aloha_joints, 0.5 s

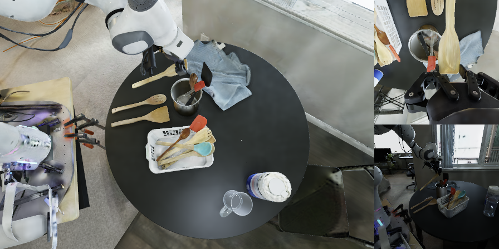R joints 32 28 -20 -110 19 152 8, 684 159 281, 28 6 -96, 10 99 10, 55. Camera 593 -284 938, 7 28 -96, 97 -23 0
[0.563, 0.481, -0.346, -1.911, 0.328, 2.661, 0.143, 0.63]

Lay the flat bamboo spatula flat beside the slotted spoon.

[0.529, 0.794, -0.211, -1.626, 0.340, 2.363, 0.093, 0.17]
